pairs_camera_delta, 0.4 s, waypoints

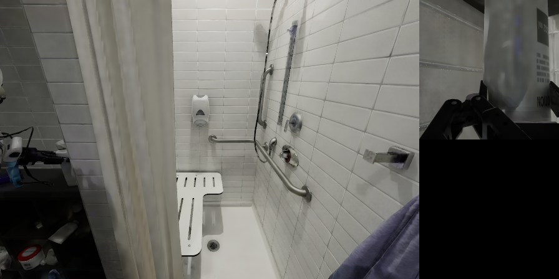R -671 88 799, 51 15 85, -82 -20 53, 68. Camera 948, 1 -94 -34

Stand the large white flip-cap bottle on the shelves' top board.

position x=-1 y=+0 z=+1 rotation rx=+0.3 ry=-0.1 rz=-0.2 grip=-40
